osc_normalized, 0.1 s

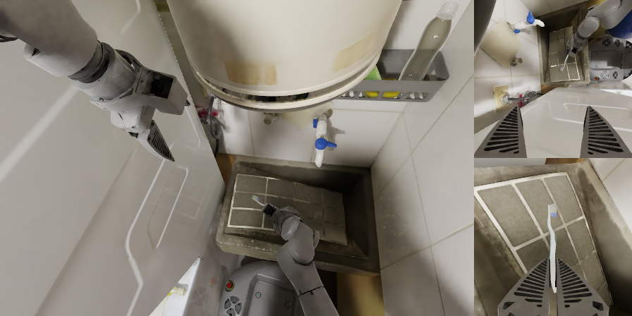R 550 19 7, 44 24 -86, 86 -39 33, 10. L 476 232 585, 33 0 -94, -94 0 -33, 119. Camera 196 -46 978, 50 27 -83, 28 -95 -14

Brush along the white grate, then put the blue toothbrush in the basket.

[0.000, -0.010, -0.022, -0.004, 0.002, -0.006, 0.93, 0.000, 0.000, 0.000, 0.000, 0.000, 0.000, -0.98]
